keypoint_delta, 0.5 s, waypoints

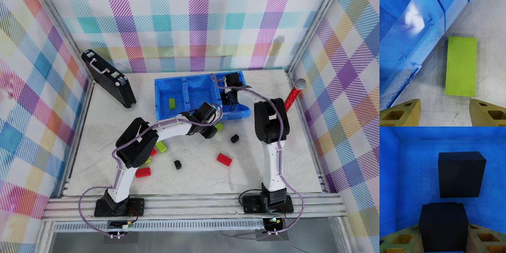R 178 937 692, -9 86 51, 99 3 13, 31. L 77 917 508, 37 85 37, 68 2 -73, 45. Camera 957, -1 87 49, 100 2 0

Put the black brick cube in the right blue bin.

R507495512536494517474491509 L507492496514493493512495504
